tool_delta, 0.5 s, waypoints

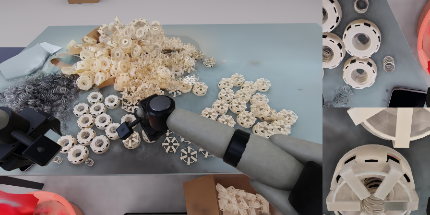R -41 502 242, 0 100 0, -53 0 85, 78. L -295 355 127, 0 100 0, -46 0 -89, 78. Camera 538, 0 82 57, 100 0 0

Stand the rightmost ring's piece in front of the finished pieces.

R502499500500500500477 L500500500500500500501
